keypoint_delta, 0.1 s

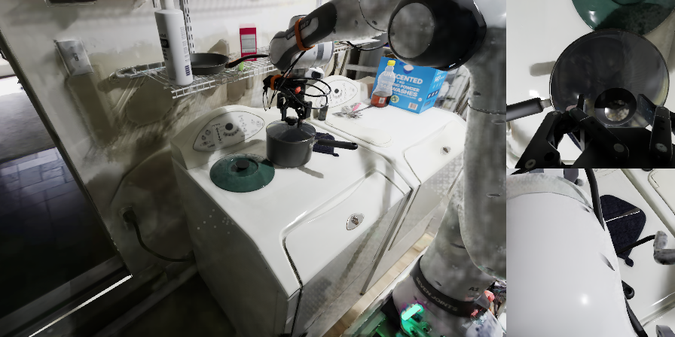R 140 418 859, -1 100 -1, -67 0 74, 76. Camera 570, -1 59 81, 100 1 0

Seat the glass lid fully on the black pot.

R499496502505500496499500503
